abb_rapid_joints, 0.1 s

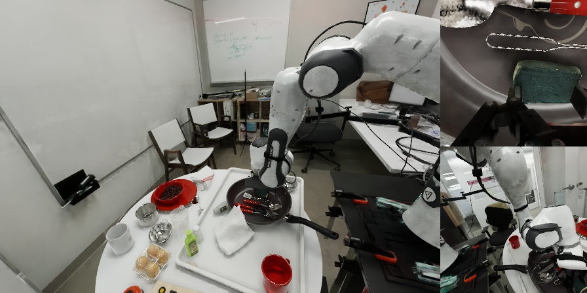R joints -10 62 -16 -112 1 177 77, 481 -294 29, -2 -24 -97, 100 -7 0, 57. Camera 418 462 681, 30 -84 -45, -95 -30 -9
MoveAbsJ [-10.0,62.1,-16.2,-111.9,0.6,176.8,76.9], vmax, fine, tool0;
g_MoveTo 56.9;

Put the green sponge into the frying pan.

MoveAbsJ [-10.0,61.6,-16.4,-112.6,0.6,176.8,76.9], vmax, fine, tool0;
g_MoveTo 17.4;
